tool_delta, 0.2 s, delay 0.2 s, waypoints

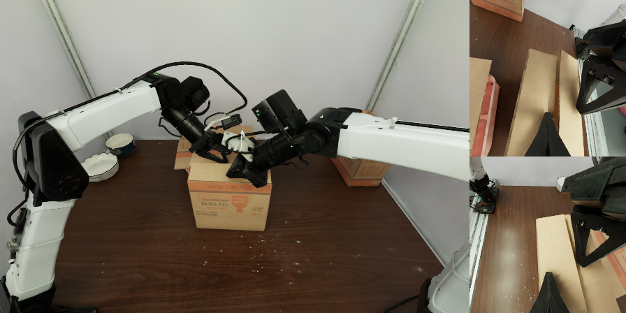R -9 362 373, -70 69 20, 15 -14 98, 0. L -30 367 432, 68 69 -24, 4 -36 -93, 0. Camera 582, 0 64 77, 100 0 0

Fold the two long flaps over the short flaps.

R497507507500504497500 L503504505502508509500
